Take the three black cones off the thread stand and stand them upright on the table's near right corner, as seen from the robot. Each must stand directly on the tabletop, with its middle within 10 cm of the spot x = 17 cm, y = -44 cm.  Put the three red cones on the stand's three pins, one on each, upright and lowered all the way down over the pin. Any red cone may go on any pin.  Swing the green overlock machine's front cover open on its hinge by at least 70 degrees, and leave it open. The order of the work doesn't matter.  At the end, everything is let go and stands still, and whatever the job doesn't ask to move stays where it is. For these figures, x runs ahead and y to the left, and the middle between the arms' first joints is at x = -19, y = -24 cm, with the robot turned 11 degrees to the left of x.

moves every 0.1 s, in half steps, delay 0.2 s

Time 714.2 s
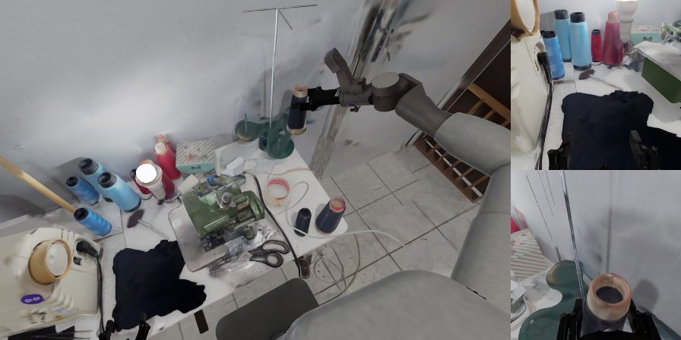C557 R536641410420547538544501590053e626597313 L423675257482526595598499519071e493630143

R515388492
R534396484
R527434492
R507466499
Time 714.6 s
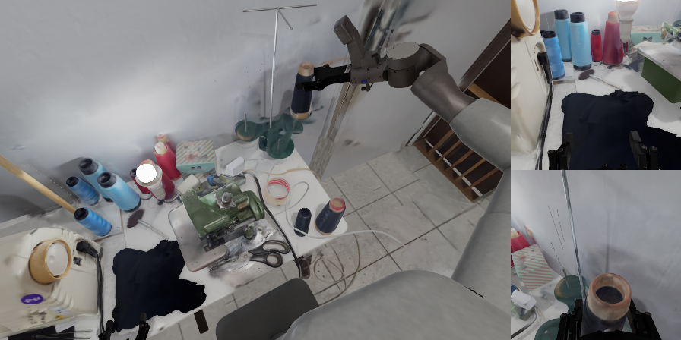C557 R538621409420546538543501590053e628593312 L423675257482526595598499519071e493630143

R498492499
R498492499
R500492500
R500492500
R500494500
R500496500
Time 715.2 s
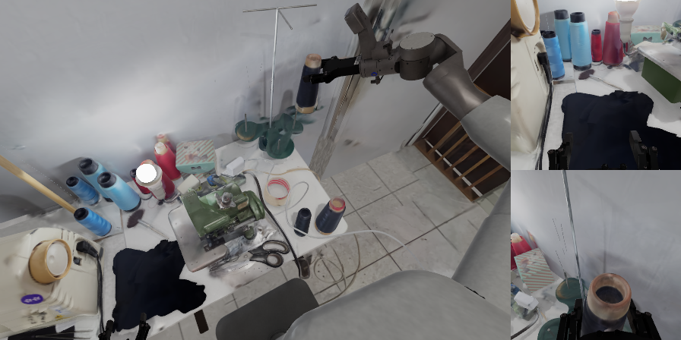C557 R540615408420545539544500590053e630592310 L423675257482526595598499519071e493630143

hold
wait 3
R506510497499500497490e504500497
R524542486502498492490e518506484
R546588466503498486490e537514465
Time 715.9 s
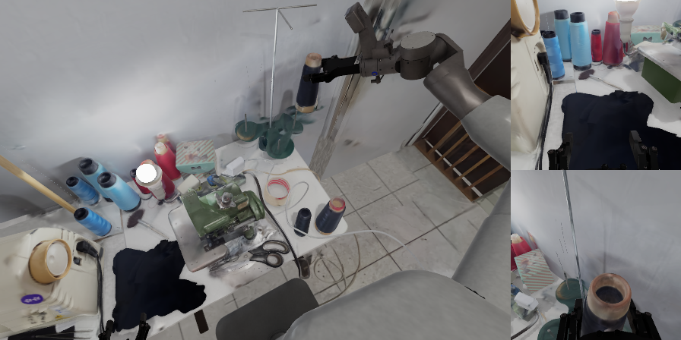C557 R541615408420545539543500590053e631593308 L423675257482526595598499519071e493630143

R562626440501498485490e553524444
R564646412499494486490e560532430
R553656381497490489490e560538419
R531650355495488497490e556540410
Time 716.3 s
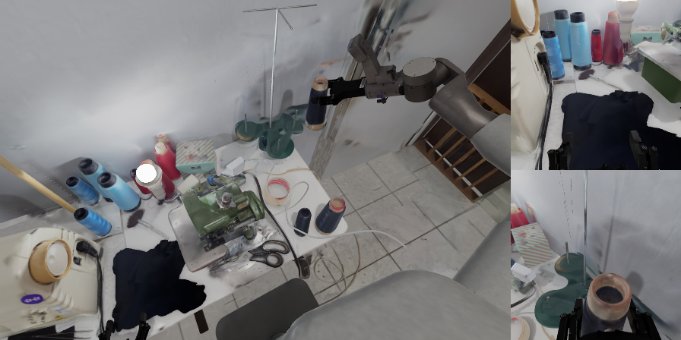C557 R550633399423551538541493591053e638595301 L423675257482526595598499519071e493630143

R506634337491488504490e548542408
R485604335492486511490e537544411
R461562349494486519490e526546419
R459530382495492518490e515534438
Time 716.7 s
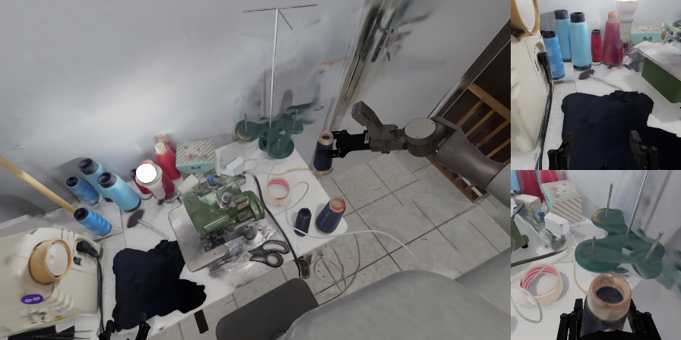C557 R554663366420552529531495595053e648604283 L423675257482526595598499519071e493630143

R472510430498496512490e508518464
R489506469e503508486
R499506493
hold
